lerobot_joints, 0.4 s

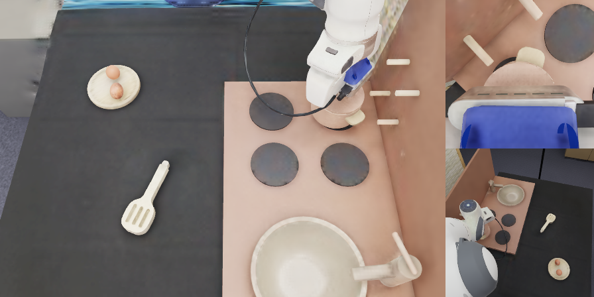R joints 55 23 -18 -128 24 159 14, 472 331 124, 12 13 -98, 74 -67 0, 7. Camera 944 103 758, -46 -2 -89, -1 100 -2
{"j1.pos": 55.1, "j2.pos": 23.4, "j3.pos": -18.4, "j4.pos": -128.0, "j5.pos": 24.0, "j6.pos": 158.8, "j7.pos": 13.5, "grip.pos": 9}

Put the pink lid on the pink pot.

{"j1.pos": 55.7, "j2.pos": 22.9, "j3.pos": -19.2, "j4.pos": -128.0, "j5.pos": 23.0, "j6.pos": 157.6, "j7.pos": 14.4, "grip.pos": 50}
